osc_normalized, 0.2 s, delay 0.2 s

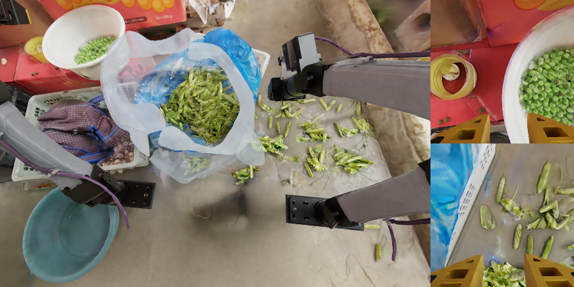R 375 -177 224, 44 7 -90, 11 -99 -3, 28. L 451 599 407, 56 10 -82, 11 -99 -4, 25. Camera 25 -16 737, 28 7 -96, 9 -99 -5

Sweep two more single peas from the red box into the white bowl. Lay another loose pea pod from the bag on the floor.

[0.044, 0.296, 0.107, 0.003, -0.034, 0.000, 0.40, -0.048, 0.138, -0.167, -0.002, -0.052, -0.056, 0.58]
